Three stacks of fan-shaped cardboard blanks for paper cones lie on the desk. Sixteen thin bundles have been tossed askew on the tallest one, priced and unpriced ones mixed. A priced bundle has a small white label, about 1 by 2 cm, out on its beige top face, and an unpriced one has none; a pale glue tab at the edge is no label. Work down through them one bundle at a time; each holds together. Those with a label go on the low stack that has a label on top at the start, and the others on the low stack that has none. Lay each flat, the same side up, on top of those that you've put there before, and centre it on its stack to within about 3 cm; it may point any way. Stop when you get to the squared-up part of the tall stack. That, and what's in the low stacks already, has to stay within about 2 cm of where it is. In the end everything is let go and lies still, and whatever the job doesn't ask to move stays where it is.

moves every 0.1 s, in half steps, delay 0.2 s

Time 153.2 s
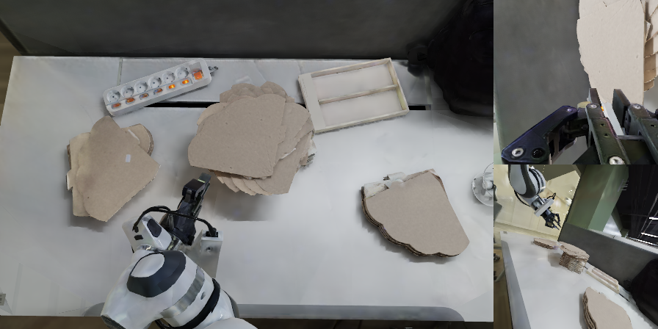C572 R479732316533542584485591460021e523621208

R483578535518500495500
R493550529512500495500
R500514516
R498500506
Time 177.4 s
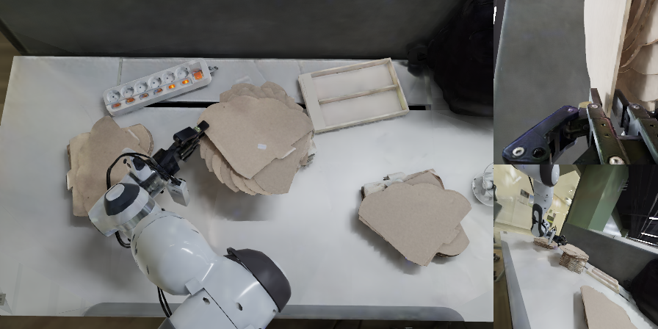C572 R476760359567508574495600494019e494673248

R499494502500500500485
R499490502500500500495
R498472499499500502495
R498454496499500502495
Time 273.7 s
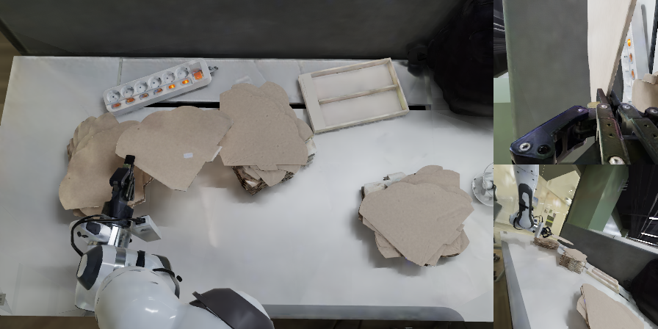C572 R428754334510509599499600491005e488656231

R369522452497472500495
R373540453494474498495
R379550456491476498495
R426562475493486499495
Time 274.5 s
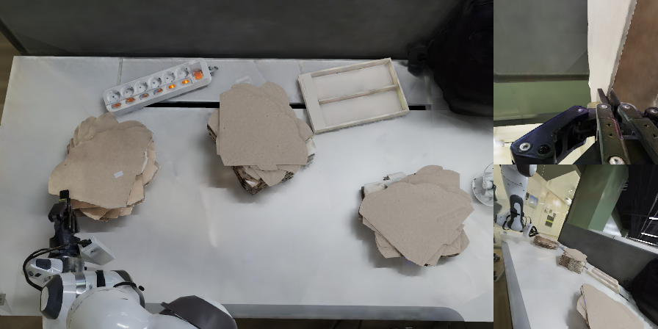C572 R388772318481516597503599485005e478673228

hold
hold
hold
R500500503491500498514
R500502503483500496505
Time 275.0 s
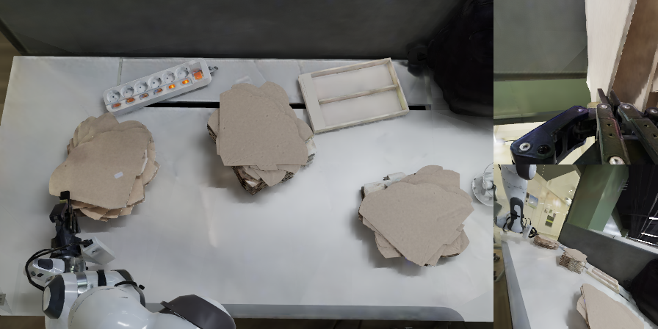C572 R387773318481515597503599485005e477675229

R500500503470500495508
R503502503464500493500
R504502498471500493500
R502502494483500496500
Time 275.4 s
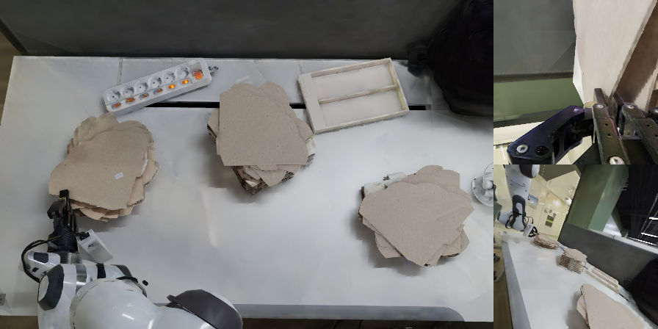C572 R387774318481530594506595471013e480672231

R506504466493500499500
R509500447
R532468457498504499500
R552446477498508499500
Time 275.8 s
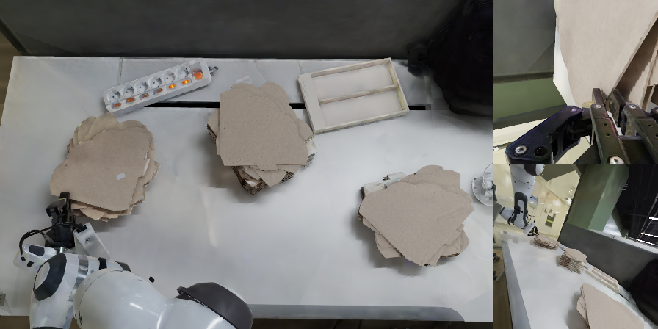C572 R388774315481541589508591460014e483667233

R582422497493512499500
R602416502490514499500
R615412502489516498500
R615414502489516498500
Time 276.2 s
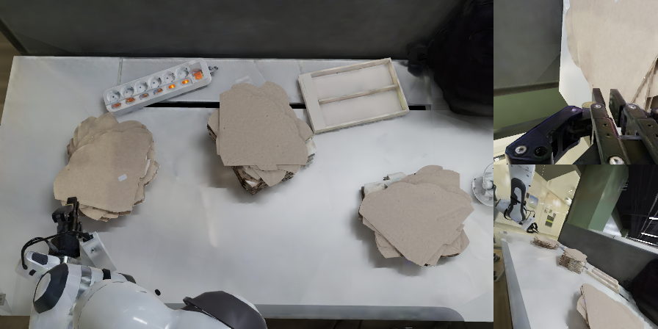C572 R399762311487543589506590457014e490653229

R615420502489516498500
R616422503490516499500
R619422500489516501505
R619424498489518501500
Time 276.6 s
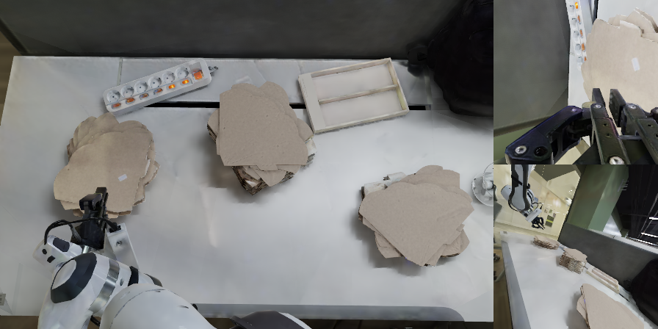C572 R422744313498549587501587451014e505634223

R620426499489518501500
R622428497489516501500
R622432495489516501500
R626430493489516501500
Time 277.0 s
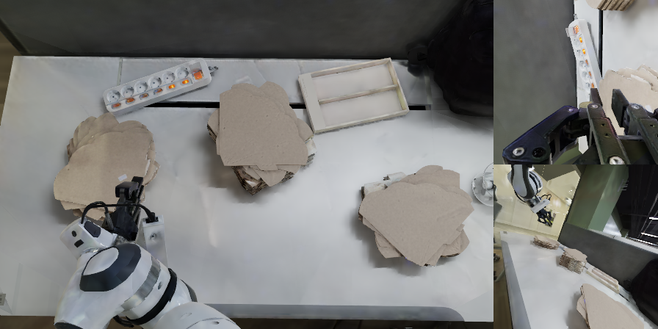C572 R447728314509555583494583445019e521622211

R623434490489518501500
R624438489487518502500
R617444488487516502500
R611448485489514504500
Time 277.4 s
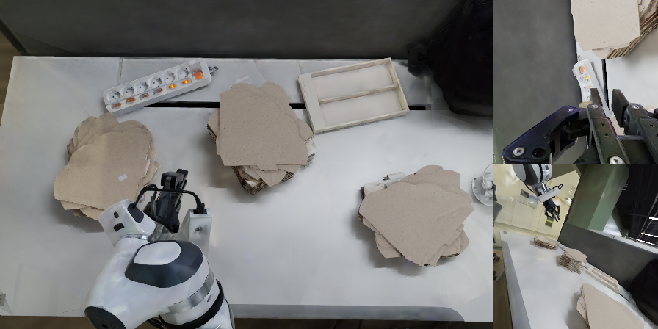C572 R472714313519561577485579441019e535616195

R584462489492510503500
R559476490493508502500
R524494494
R507500498
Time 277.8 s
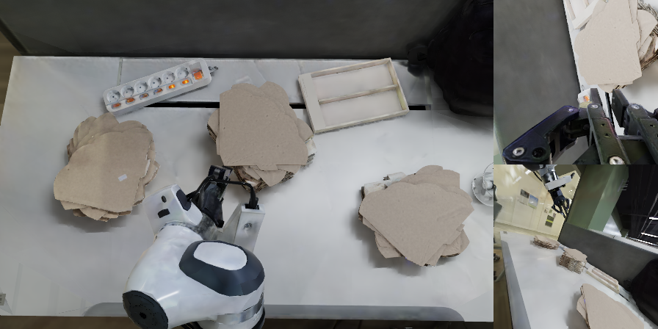C572 R493704311524566571478575438019e546615182

hold
hold
hold
R492526506503502500500
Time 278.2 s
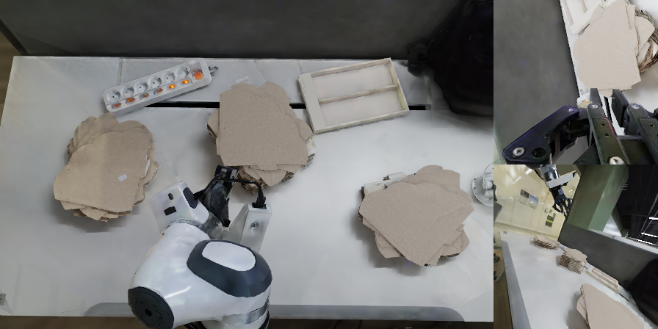C572 R495703311525567570477574437019e546615182

R484552515507506498500
R474594530510508495500
R469612542512510495500
R465624546517512493500
R465624546519512493500
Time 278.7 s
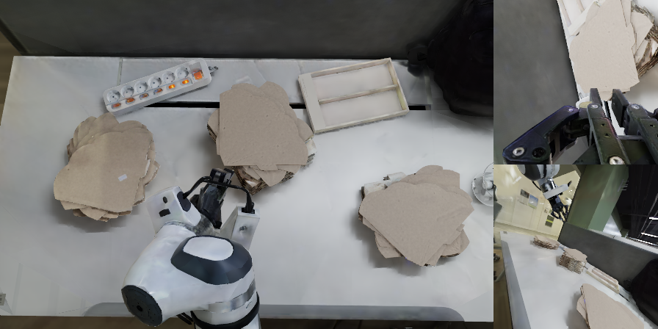C572 R491717314530564571476577441019e539615192

R466622545522510490500
R471624546523510488500
R478616547532508485500
R480610544534506482500
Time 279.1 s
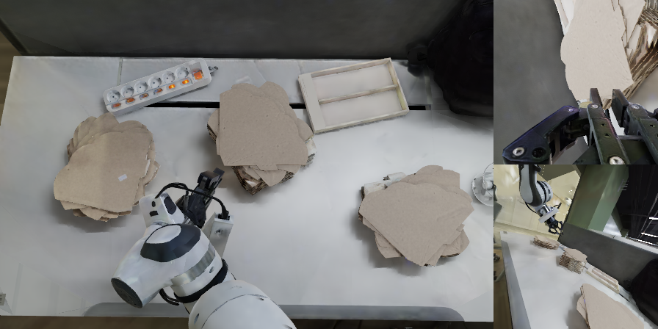C572 R486743322540552576477585453019e522625218

R491578532532504485500
R497548524525502487500
R501510514512500495500
R500500506
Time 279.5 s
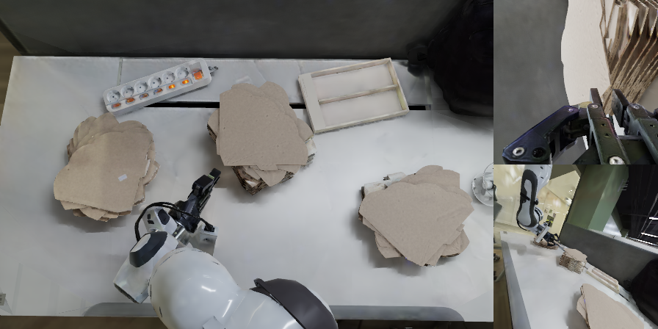C572 R483764329548530583486596474019e505643235

R500496503
hold
hold
hold
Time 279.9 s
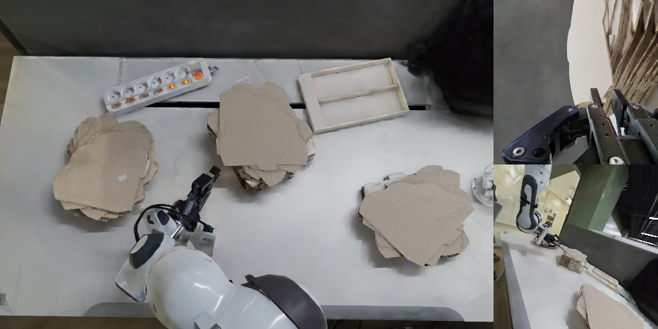C572 R483764331548526584487597478019e502646236

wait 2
R500512503510500495500
R503522505519500487500
R505532512523500486500
R505528518522500487500
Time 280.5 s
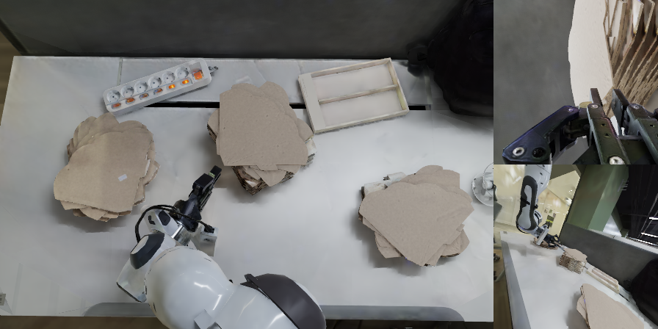C572 R484765331549522584489598481019e501648237

R512508532512500495500
R518500537
R516496533
R515498529
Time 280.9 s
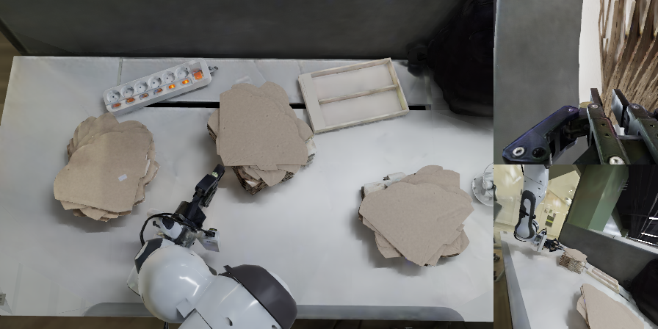C572 R486770335550508586496600493019e495658240

R505500512
R499500504
R497500500498500499481
R497498500498500499481
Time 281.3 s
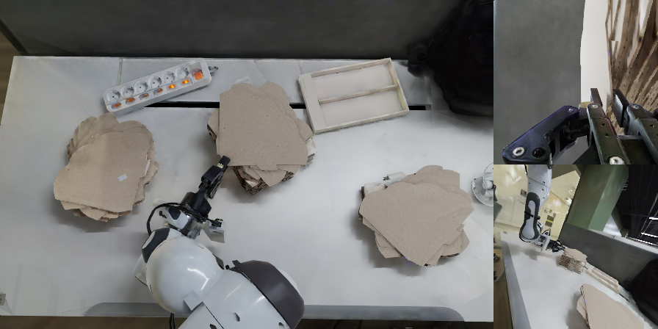C572 R489769340550509586495600493019e497658242

R500494500500500500485
R500488500500500500495
R500472497
R498454496
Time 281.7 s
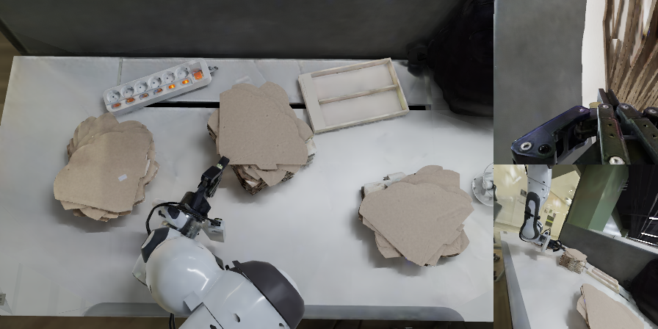C572 R488768340550509586496600492003e497657241

R498446493
R498452490
R501476493
R501494496
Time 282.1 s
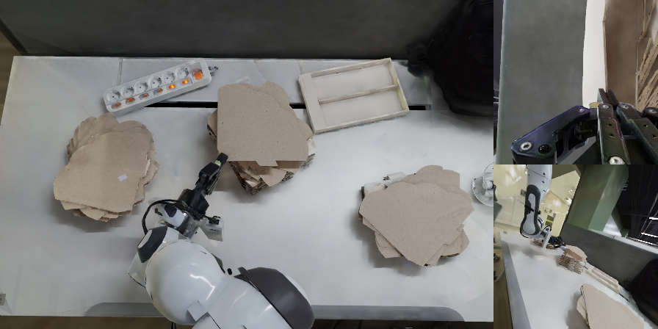C572 R488760339549509586496600492003e499651239

R501504498
hold
hold
hold
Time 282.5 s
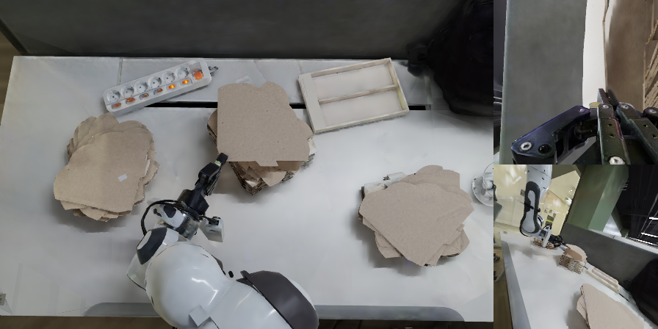C572 R488758338549509586496600492003e500649238

hold
R517500478500504500498
R532498454500506500498
R563496425500510500498
R583494411500512500498
R605500413502514501498
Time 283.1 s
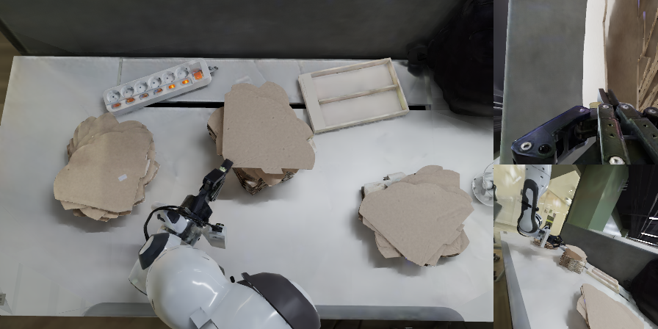C572 R493758333553509585496600492003e501647237

R611504422502512501498
R622506436500512500498
R627508443499514502498
R629508453499514502498
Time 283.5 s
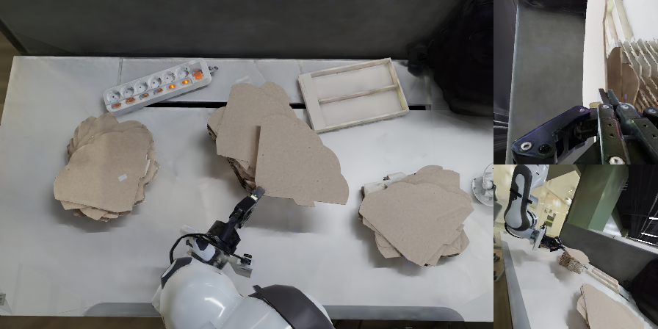C572 R514759316561509579495600493003e505641233

R626512459499512502498
R630512467499510502498
R631514468497510503498
R633514472498512506498
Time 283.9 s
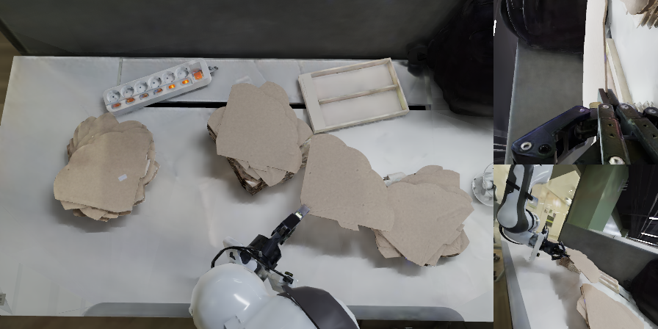C572 R541761306568509572494600493003e511638234

R630514473498512506498
R625524476496510505498
R619534479496510505498
R583548487496506505498
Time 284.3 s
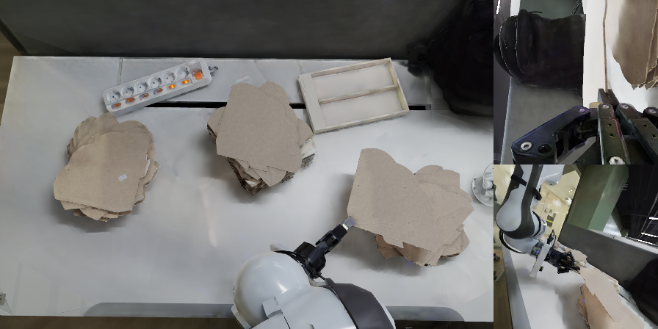C572 R568764300575513565491599492003e519637238

R546554495
R510540501
R503524500
R497506503
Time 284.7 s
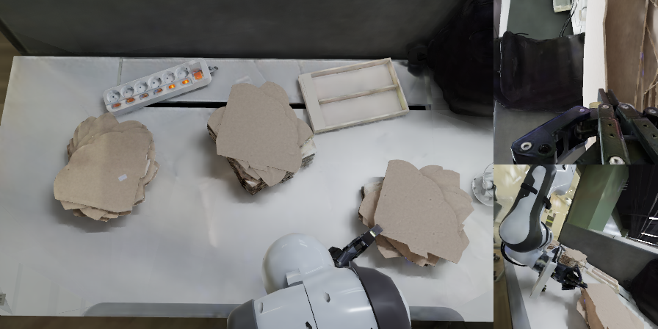C572 R583773297577516562488599489003e523642245

hold
hold
hold
R501504498495502509514
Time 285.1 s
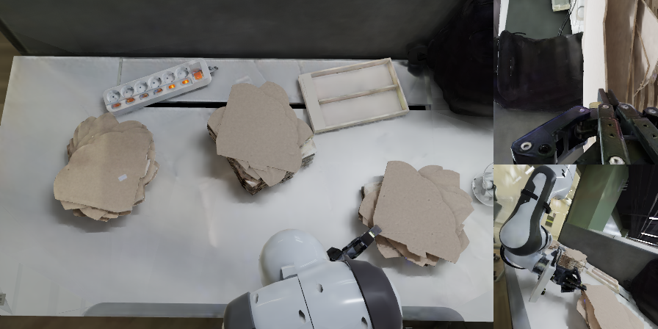C572 R583775297577516562488599490003e522644247

R503506500490502515507
R505504504483500522509
R506504502478500526500
R501506498482500521500
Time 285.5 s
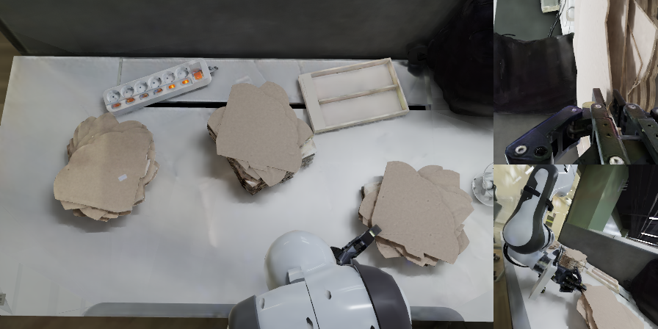C572 R583776297576524561481597485012e525641245

R497502497487500515500
R477502480495498506500
R462498467
R449468474500496500500
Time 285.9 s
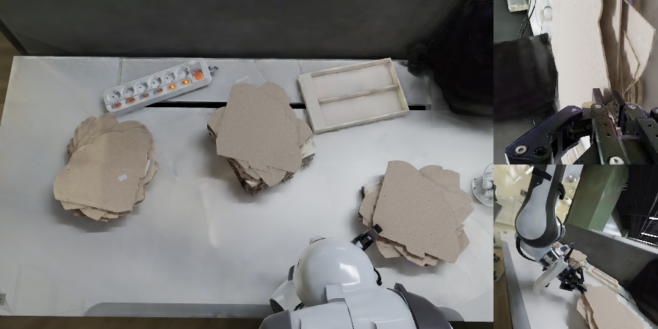C572 R583777297572540557469591475014e532633238

R442446487499494502500
R429416502496490505500
R417406504493486508500
R401400510493484508500
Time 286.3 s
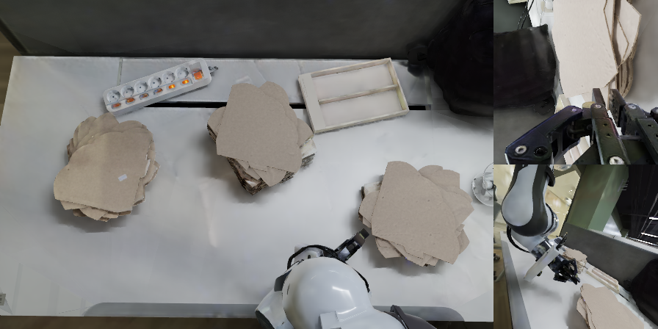C572 R572770294569542559468591473014e532627228

R404402512491484508500
R403406517491482508500
R402406518491482508500
R403408517490482505505
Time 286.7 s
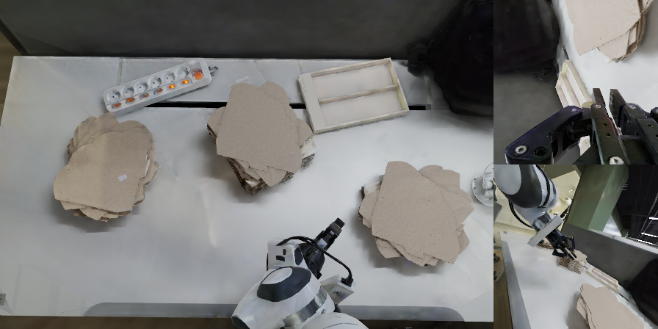C572 R552750297559548565467588464014e540616203

R399412518489482506505
R397414524489480506505
R397414524489480506500
R395416526489480506500
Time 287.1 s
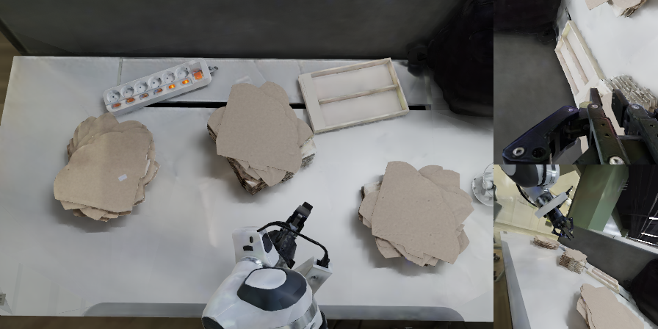C572 R531731302546555569469583454019e547615185

R394418524488480505500
R398426525488480505500
R402432524488482505500
R428454519492486503500
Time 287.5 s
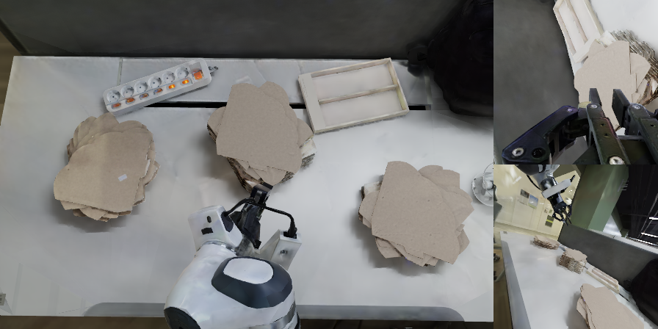C572 R509713307533562571474578444020e550615181

R449470516493490502500
R481490507
R493496502
hold
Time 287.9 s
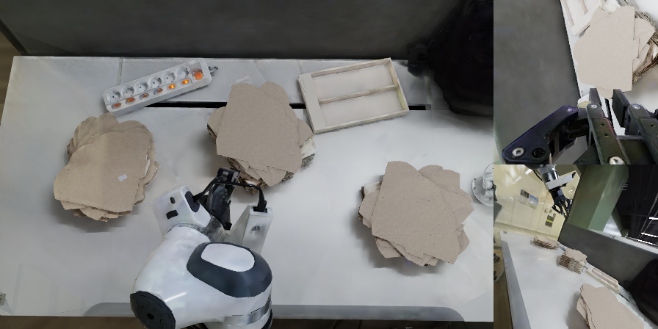C572 R495704311525567570477575437020e550615183

hold
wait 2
R491524511507502498500
R483550522511504496500
R469594539517506493500
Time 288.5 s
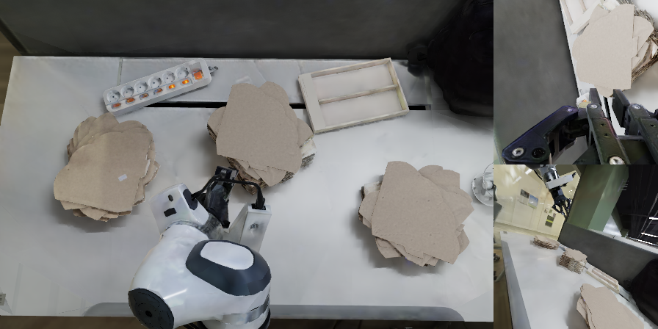C572 R494704311525567570477575437020e548615185

R460610552521506491500
R457620558526506491500
R459624557528506490500
R462620559528506490500
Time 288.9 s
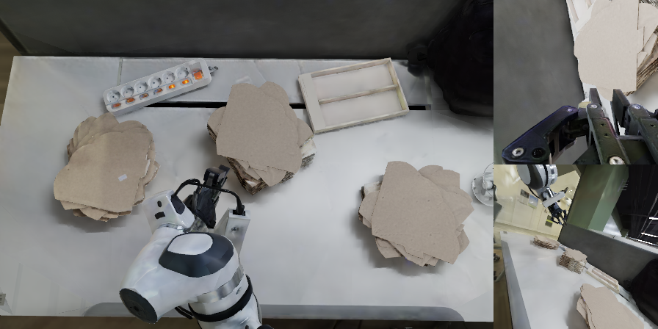C572 R489723318531556576479583447020e534617201

R462622559528506490500
R470616559525506490500
R478612555525506490500
R490582545518504492500
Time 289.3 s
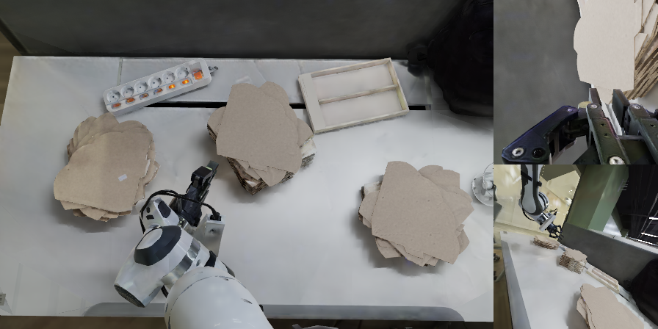C572 R482749329539538584484592465020e513631224

R497558534512500495500
R501520517
R500502506
hold
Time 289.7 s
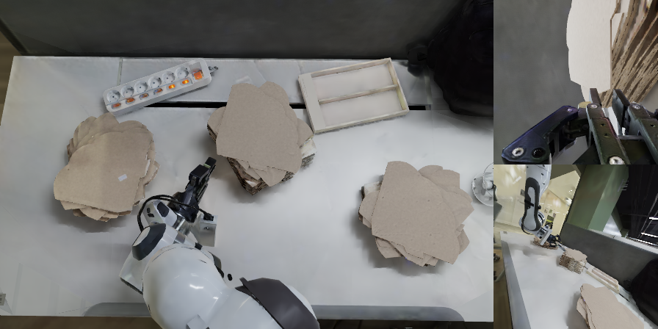C572 R480765337542526587489596476020e500647235

hold
hold
hold
hold
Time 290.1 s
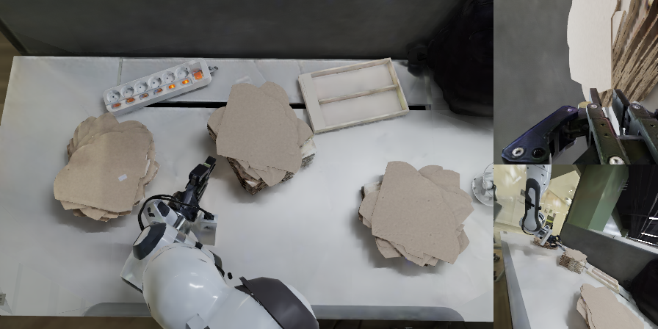C572 R480765337542526587489597476020e499648236

R502510504510500495500
R505522507519500490500
R505532515526500488500
R506530521523500488500
R509508532512500495500
R512500535
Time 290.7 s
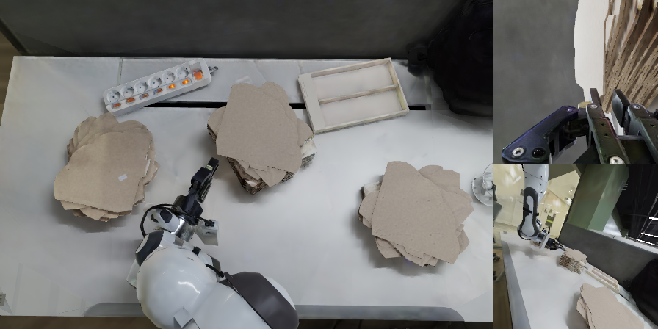C572 R482769339544512589495599489020e495655238

R512496532
R510500528
R501502514
R498502506
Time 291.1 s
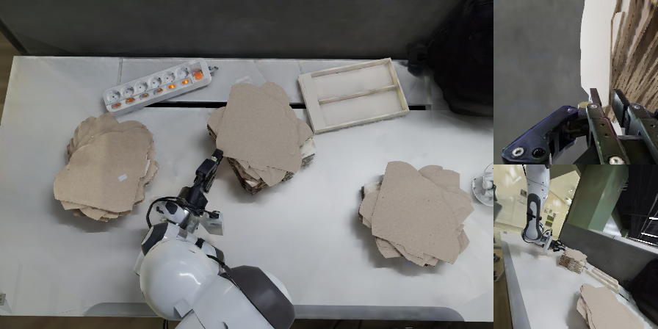C572 R484770345544509589496600492020e494659240

R497500500500498500480
R497498500500498500480
R499494502500500500484
R499488502501500498494
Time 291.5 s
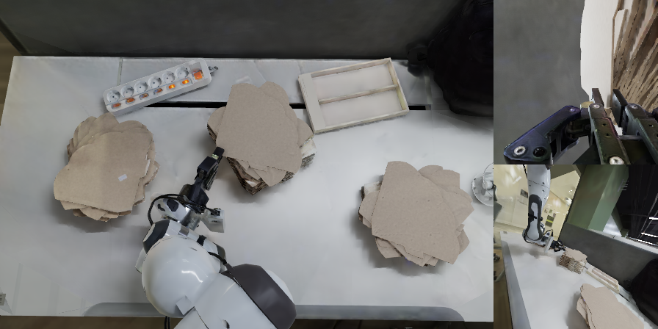C572 R485770346544509590496600492011e494659241

R500472497
R500454494
R497444492
R495452490
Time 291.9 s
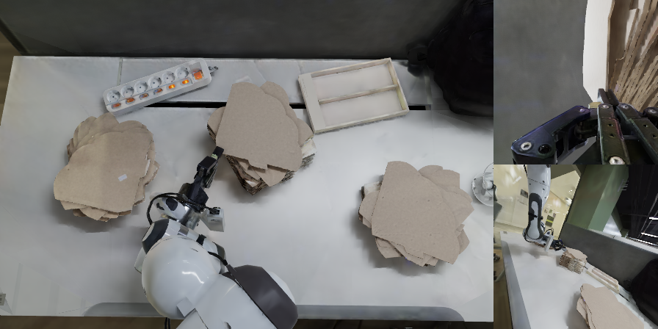C572 R484766346544508590497600492003e495657240

R498478493
R500494497
hold
hold
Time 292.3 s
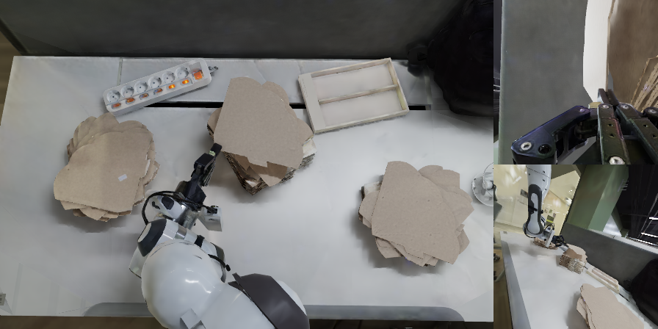C572 R484758345544509590497600492003e498651237

hold
R524490491500502500498
R547478483500506500498
R587464464499512502498
R606458454499514502498
R624468446500514500498
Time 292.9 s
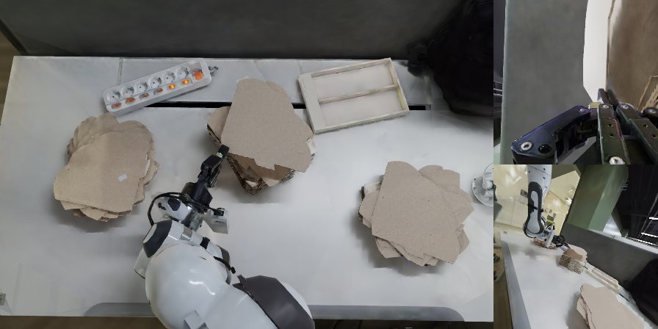C572 R491756343547509588496600492002e500648236

R625478445500514500498
R627492446500516500498
R625496447499516502498
R625508447499516502498
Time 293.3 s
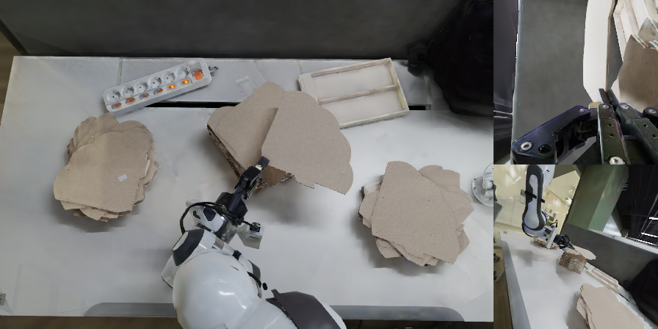C572 R516750332556509582495600492002e508638232

R624514446499514502498
R621524449499514502498
R623528450499514504498
R621534452498514506498
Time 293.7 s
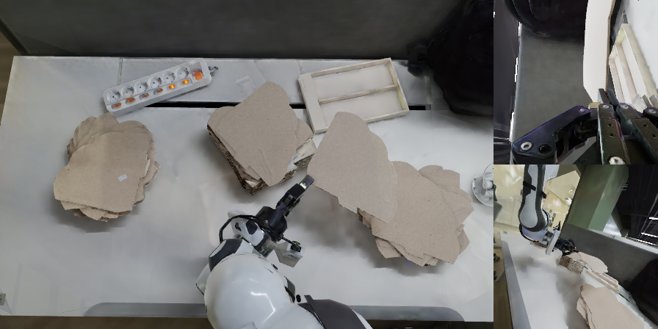C572 R542752321566510575494600492002e515634231

R621540452496514505498
R612554457496514505498
R601564461496512505498
R565566474497508503498
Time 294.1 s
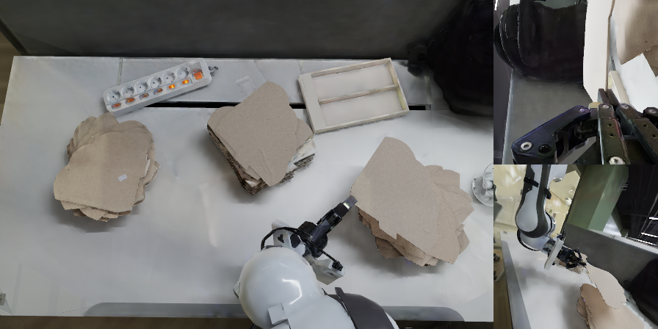C572 R568759311574513566490599491002e519635236

R536562486
R506542500
R500526500
R500506503
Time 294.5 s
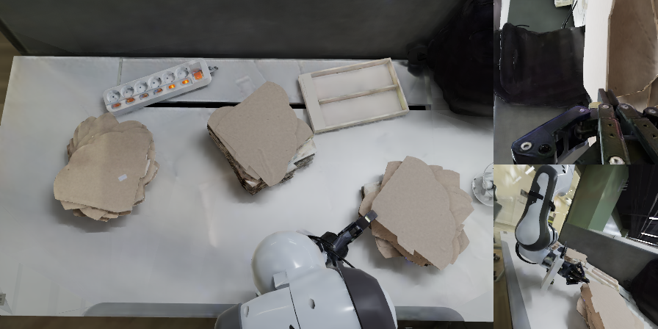C572 R580772306577516562488599490002e519643244

hold
hold
hold
hold
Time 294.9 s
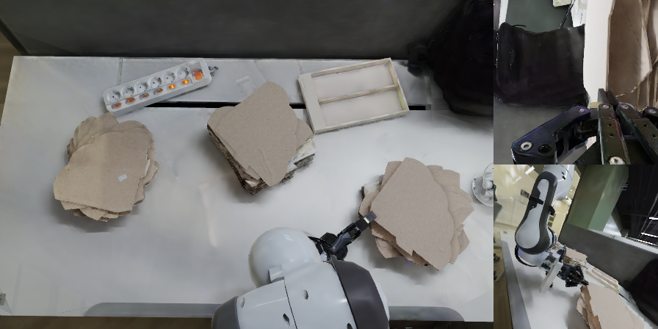C572 R581774306577515562488599490002e518646246

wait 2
R500504500493500508514
R500506500488500514508
R503504503483500522509
R504504501479500527500
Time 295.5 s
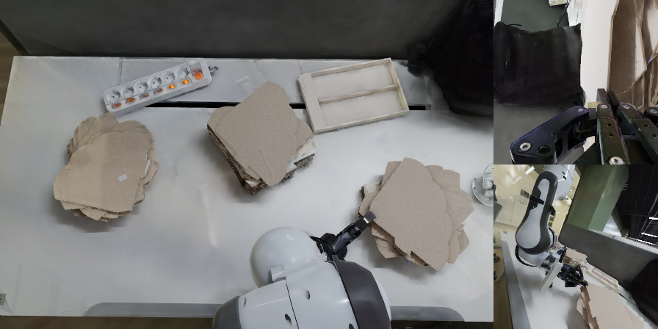C572 R580775306576519562485598488009e520644246

R500504497482500521500
R497500495488500514500
R478500483495500506500
R467498474
